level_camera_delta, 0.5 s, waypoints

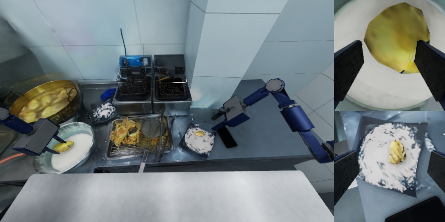R 270 543 362, -52 86 -2, 25 18 95, 76. L -608 622 253, 0 100 0, 1 0 100, 55. Base. Head 0 50. Camera 713, 0 77 64, 100 0 0

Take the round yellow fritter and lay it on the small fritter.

R500500500500500500501 L500512501501500500501 B500500500 E500499
